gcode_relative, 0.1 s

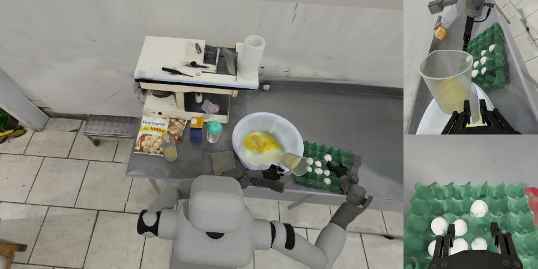R 421 -651 159, 82 -10 -57, -12 -99 0, 56. L 312 -331 241, 33 -89 -33, -74 -2 -68, 15. Camera -94 43 1288, 48 3 -88, 9 -100 1

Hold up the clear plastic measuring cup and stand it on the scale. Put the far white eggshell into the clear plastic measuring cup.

T1 G91 G1 X11.7 Y-6.0 Z-14.6 A0.7 B4.4 C-1.2 S55.8
T2 G91 G1 X0.0 Y0.0 Z0.0 A0.0 B0.0 C0.0 S0.0
